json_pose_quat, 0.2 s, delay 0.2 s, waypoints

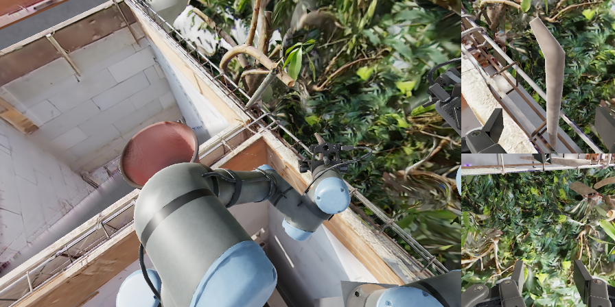R 379 -371 421, 46 -1 -89, 71 61 36, 51. L 447 -190 111, 73 -11 -67, -4 -99 12, 87. Camera 7 -8 861, 52 15 -84, 8 -99 -13
{"right": {"position": [0.379, -0.371, 0.421], "rotation": [0.216, 0.431, 0.871, 0.099], "gripper": 0.051}, "left": {"position": [0.447, -0.190, 0.111], "rotation": [0.063, 0.913, 0.004, 0.402], "gripper": 0.087}}

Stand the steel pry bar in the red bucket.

{"right": {"position": [0.379, -0.372, 0.421], "rotation": [0.215, 0.428, 0.872, 0.100], "gripper": 0.050}, "left": {"position": [0.440, -0.206, 0.083], "rotation": [0.067, 0.900, 0.043, 0.429]}}
